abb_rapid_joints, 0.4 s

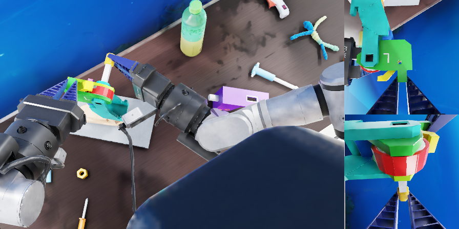R joints -39 -43 74 -97 73 51 -57, 493 -54 201, 89 46 1, -1 0 100, 20. L joints -23 31 -13 -121 44 62 -85, 467 50 241, 61 -56 -56, 68 73 0, 16. Camera 136 6 878, 25 -15 -96, -52 -85 0
T_ROB_R: MoveAbsJ [-38.7,-43.2,73.9,-97.2,72.7,50.7,-56.8], vmax, fine, tool0;
T_ROB_R: g_MoveTo 19.7;
T_ROB_L: MoveAbsJ [-23.1,31.0,-13.5,-120.7,43.6,61.8,-85.2], vmax, fine, tool0;
T_ROB_L: g_MoveTo 16.0;

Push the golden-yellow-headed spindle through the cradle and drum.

T_ROB_R: MoveAbsJ [-38.8,-43.7,74.1,-98.4,71.5,50.1,-58.1], vmax, fine, tool0;
T_ROB_R: g_MoveTo 0.0;
T_ROB_L: g_MoveTo 0.0;
